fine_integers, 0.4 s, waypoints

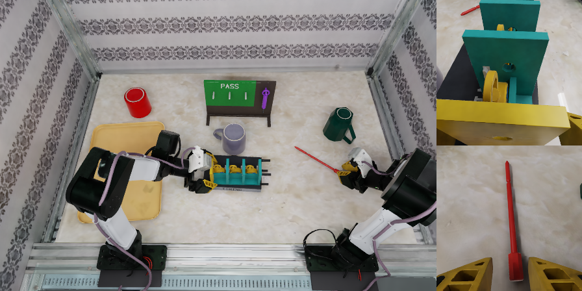R 269 -354 40, 55 61 -56, 75 -66 3, 27. L 249 67 63, 2 -90 -44, -100 -2 0, 75. Camera -185 17 963, 51 3 -86, 1 -100 -3
26896,-35383,3995,-22658,-10476,-12113,2727,24853,6660,6339,15560,-15245,9726,7465

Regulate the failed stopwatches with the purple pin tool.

30197,-31844,7910,-23051,-8981,-13601,2818,24149,10898,10356,16983,-15312,10258,7552
